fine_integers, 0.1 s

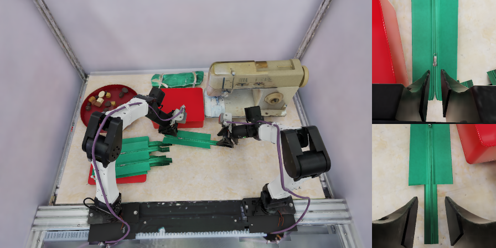R 290 -141 48, 17 86 -47, 98 -20 -1, 42. L 329 51 55, -17 -71 -69, -98 20 4, 17. Camera -168 6 954, 51 0 -86, -4 -100 -2
28989,-14124,4777,-17458,-14153,-10306,4237,32898,5080,5491,15408,-18606,6261,1664

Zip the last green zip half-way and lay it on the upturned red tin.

28957,-13701,4470,-17404,-14193,-10271,4200,32726,4655,5143,15328,-18693,6283,1700
